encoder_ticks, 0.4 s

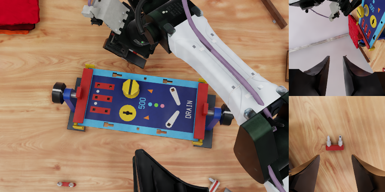R joints 34 140 123 -48 -17 -33, 441 28 56, 18 48 -86, 94 -34 1, 61. L joints -90 114 95 -92 -76 -11, 169 2 242, 97 9 -24, -25 17 -95, 25. Camera 148 -1 755, 24 0 -97, 0 -100 0
2430,3639,3452,1500,1858,1674,61,1027,3342,3127,1000,1182,1923,25

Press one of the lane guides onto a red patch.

2433,3653,3449,1512,1855,1671,62,1027,3342,3127,1000,1182,1923,24
